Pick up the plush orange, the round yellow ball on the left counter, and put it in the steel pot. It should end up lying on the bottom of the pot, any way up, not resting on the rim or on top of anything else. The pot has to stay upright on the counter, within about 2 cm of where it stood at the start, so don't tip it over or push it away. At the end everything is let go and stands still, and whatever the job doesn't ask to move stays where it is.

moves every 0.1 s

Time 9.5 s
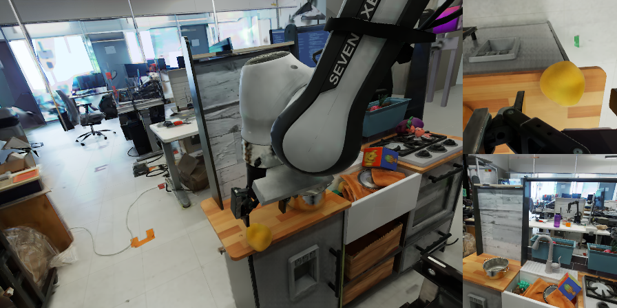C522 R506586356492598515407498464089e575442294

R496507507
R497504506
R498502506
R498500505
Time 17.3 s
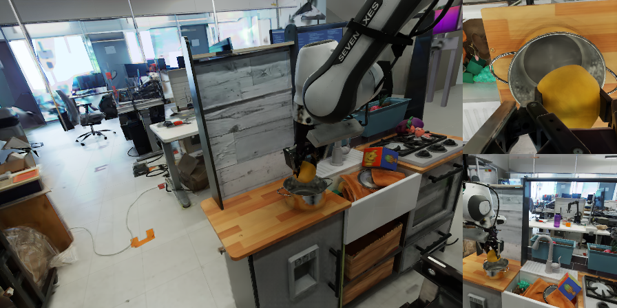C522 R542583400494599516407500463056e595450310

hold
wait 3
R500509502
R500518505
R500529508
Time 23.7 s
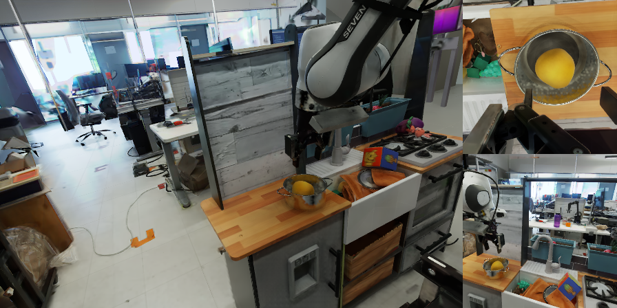C522 R543575399493598516407500464074e597443308

R498503502
R498503502
R498503502
R498502502
R498502502
R498502502
R498502503
R498502503
R499502503
R499501503
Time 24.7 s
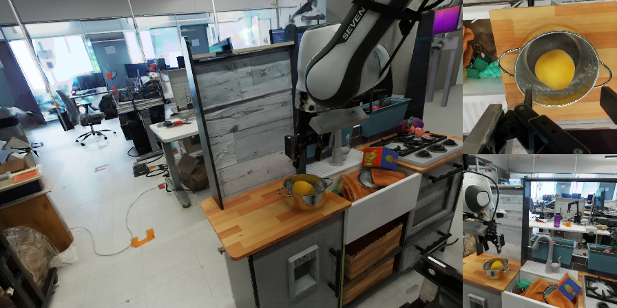C522 R543576399494599516407500464074e597444308

R499501503
R499500503
R499500502
hold
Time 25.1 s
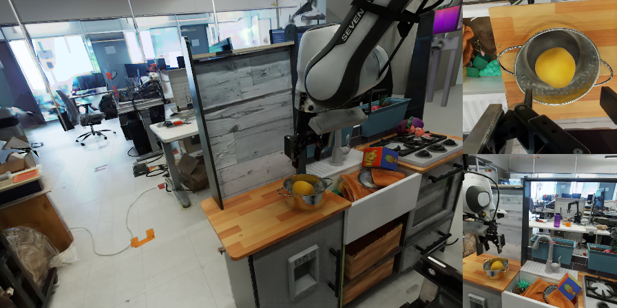C522 R543576400494598516407500464074e597444308

hold
hold
hold
hold
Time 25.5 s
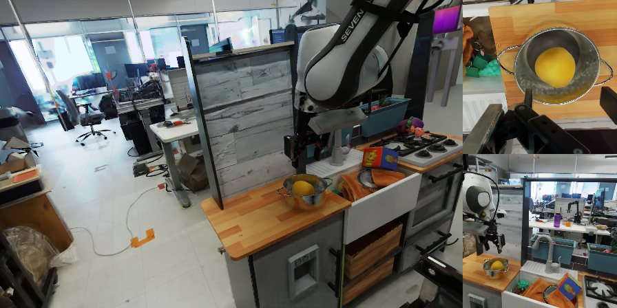C522 R543576400494598516407500464074e597444308

hold
hold
hold
hold
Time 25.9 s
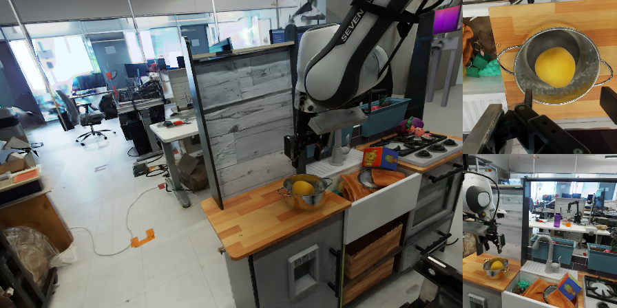C522 R543576400494598516407500464074e597444308

hold
hold
hold
hold
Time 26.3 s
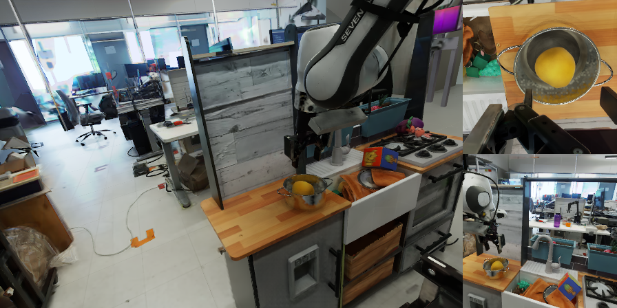C522 R543576400494598516407500464074e597444308

done
